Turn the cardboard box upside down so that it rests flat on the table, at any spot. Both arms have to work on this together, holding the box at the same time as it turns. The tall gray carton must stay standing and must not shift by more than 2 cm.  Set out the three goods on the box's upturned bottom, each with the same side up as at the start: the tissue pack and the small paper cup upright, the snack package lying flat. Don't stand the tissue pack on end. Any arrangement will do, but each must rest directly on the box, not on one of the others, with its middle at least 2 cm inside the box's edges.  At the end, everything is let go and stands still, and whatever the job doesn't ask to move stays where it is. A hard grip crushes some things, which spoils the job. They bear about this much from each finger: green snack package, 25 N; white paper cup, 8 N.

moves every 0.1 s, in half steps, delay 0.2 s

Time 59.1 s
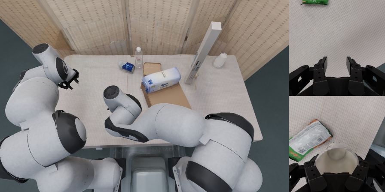C567 R468727312500600498534498406064e550604252 L390713359500600500446500416040e435604258

R591470513504534498500
R593470515506534498500
R595472517506538498500
R603472519504540498500
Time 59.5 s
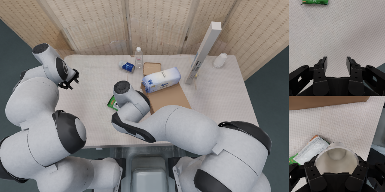C567 R479723316500600498520498402064e555602246 L390713359500600500446500416040e435604258

R589478514504534500500
R591478517504536500500
R593480519504538500500
R601480523504540498500
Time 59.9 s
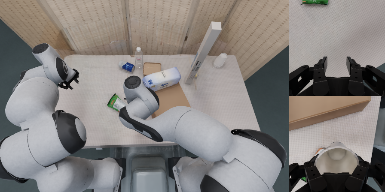C567 R491720320500600498506498400064e559601241 L390713359500600500446500416040e435604258

R585482518504534498500
R587484520504534498500
R589486522504536498500
R597488527504540498500
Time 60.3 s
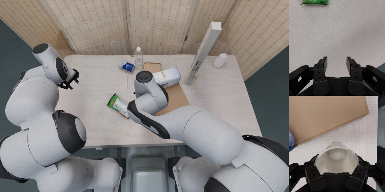C567 R502718325500600498491498400064e562600238 L390713359500600500446500416040e435604258

R583490520504534498500
R585492524504536498500
R587494526504536496500
R594496533504540496500
